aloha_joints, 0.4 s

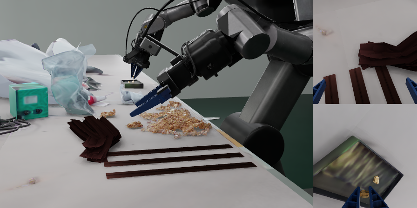R joints -6 -65 6 -58 126 -47 28, 292 -693 56, 23 -36 -91, 67 -62 41, 11. L joints 0 10 25 -107 -134 -61 -48, 434 323 126, 78 -20 -59, -26 -97 -1, 101. Camera 564 1131 311, -20 -96 -21, -98 21 0
[0.000, 0.172, 0.433, -1.874, -2.339, -1.059, -0.838, 1.00, -0.104, -1.131, 0.105, -1.010, 2.204, -0.825, 0.490, 0.11]

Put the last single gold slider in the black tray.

[0.000, 0.172, 0.433, -1.874, -2.339, -1.059, -0.838, 1.00, -0.093, -1.127, 0.087, -0.985, 2.201, -0.820, 0.465, 0.00]
